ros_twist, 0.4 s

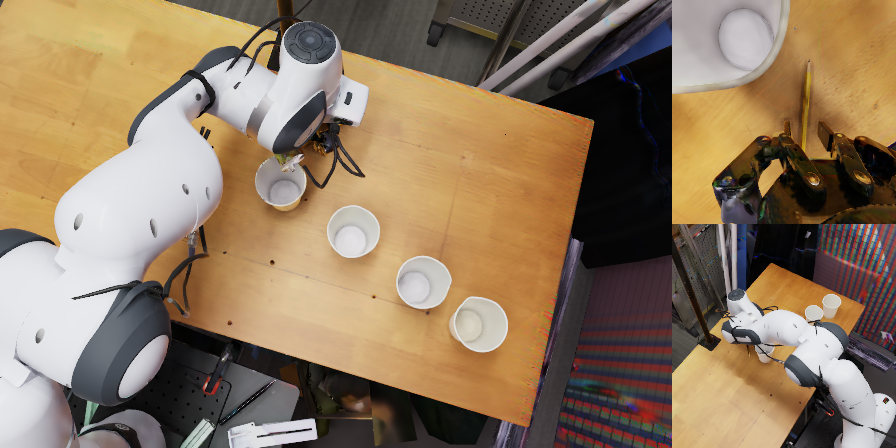R 662 -87 20, -3 0 -100, 60 80 -2, 34. Camera 321 -256 1063, 19 6 -98, 39 -92 2

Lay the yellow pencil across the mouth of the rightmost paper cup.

twist: {linear: {x: -0.001, y: -0.001, z: 0.001}, angular: {x: 0.00, y: 0.01, z: 0.00}}
gripper: {position: 0.034}
